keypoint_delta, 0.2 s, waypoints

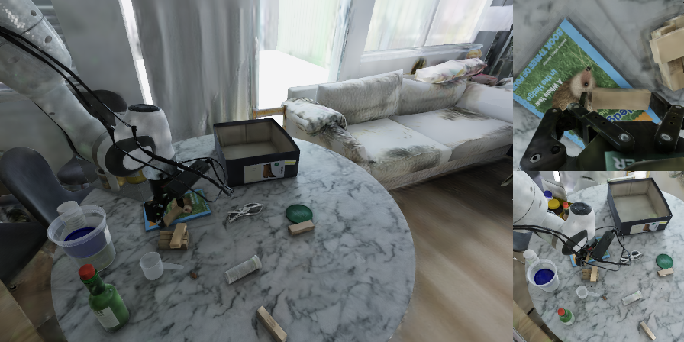R -252 554 557, 0 100 1, -39 1 -92, 88. Camera 570, 0 57 82, 100 -1 0

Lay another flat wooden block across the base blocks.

R500500500484500463516500537
